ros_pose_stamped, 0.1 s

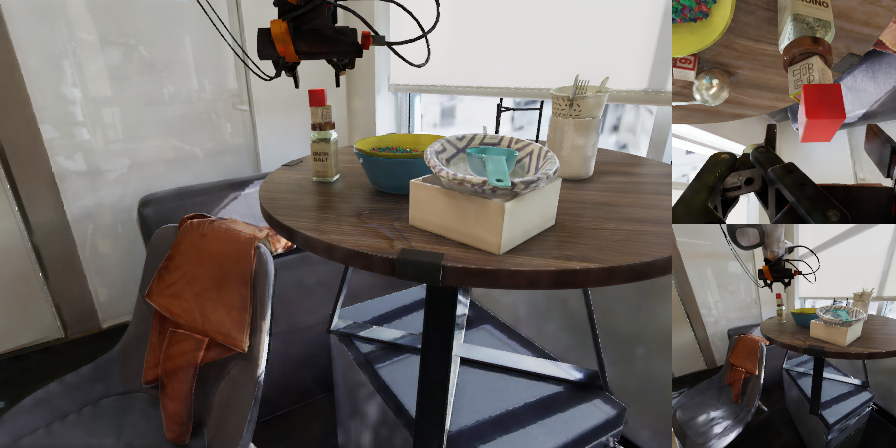R 656 -150 178, 58 40 -71, -55 83 2, 68. Camera 70 -618 209, 74 56 -37, 59 -81 -5
pose: {position: {x: 0.6556, y: -0.1500, z: 0.1777}, orientation: {x: -0.264, y: 0.887, z: 0.118, w: 0.360}}
gripper: {position: 0.0681}

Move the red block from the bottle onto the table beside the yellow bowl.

pose: {position: {x: 0.6568, y: -0.1461, z: 0.1657}, orientation: {x: -0.268, y: 0.885, z: 0.111, w: 0.365}}
gripper: {position: 0.0680}
